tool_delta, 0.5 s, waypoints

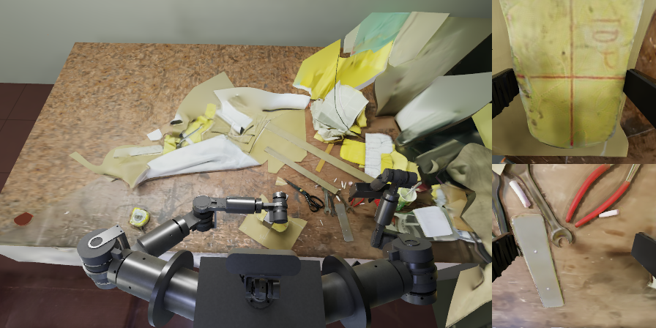R 586 1326 521, -2 100 2, 100 2 -3, 96. L 143 1376 440, 0 100 1, 53 -1 85, 87. Camera 1419, 0 88 48, 100 0 0

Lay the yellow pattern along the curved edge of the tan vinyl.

L494501517497499500490
